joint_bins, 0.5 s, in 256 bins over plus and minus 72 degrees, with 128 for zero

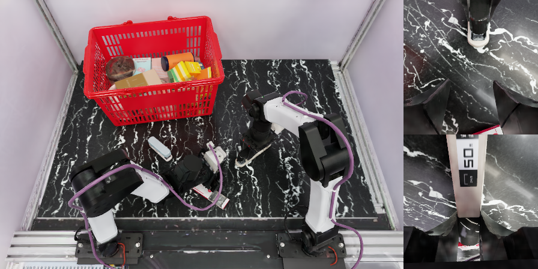R joints 23 113 79 -58 -1 77, 303 -137 34, -4 0 -100, -81 -59 3, 27. L joints -56 103 30 47 -2 -1, 241 -34 36, 55 -73 -41, -80 -60 0, 61. Camera -170 13 957, 51 1 -86, 0 -100 -1

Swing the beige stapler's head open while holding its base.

128 128 126 129 128 128 57 128 132 130 130 128 128 165
